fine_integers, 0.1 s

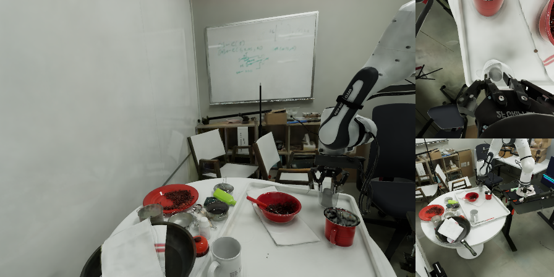R 422 -329 73, 1 0 -100, 99 13 1, 38. Camera 394 549 512, 55 -80 -24, -83 -55 -7
42222,-32945,7293,20719,23564,57,3842

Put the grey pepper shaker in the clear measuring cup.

41834,-32671,13016,20736,23570,42,4681
